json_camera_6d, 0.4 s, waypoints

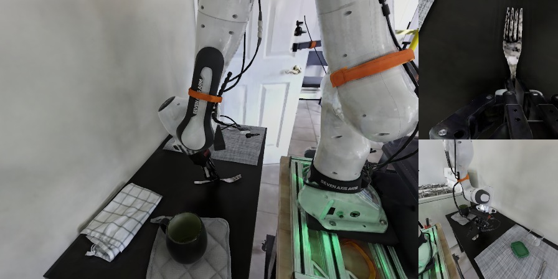R 27 148 773, 45 74 50, 7 53 -84, 6. Camera 556, -4 -84 -54
{"arm": {"position": [0.027, 0.148, 0.773], "rotation": [0.891, -0.415, -0.185, 0.072, 0.532, -0.844], "gripper": 0.006}}

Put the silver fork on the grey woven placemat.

{"arm": {"position": [0.025, 0.122, 0.765], "rotation": [0.890, -0.416, -0.186, 0.070, 0.528, -0.847], "gripper": 0.000}}
